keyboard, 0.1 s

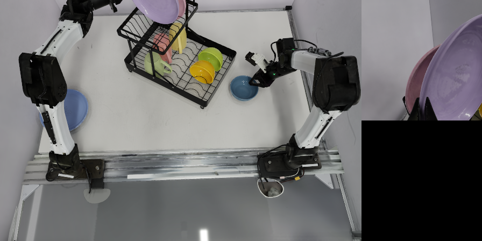R 291 960 596, -49 85 19, -61 -18 -77, 40. L -182 645 778, 87 -1 49, 49 17 -86, 6. Camera 1009, -1 92 40, 100 2 0

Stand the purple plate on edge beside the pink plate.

R> a2 f3 L> a1 f4 s1 x6
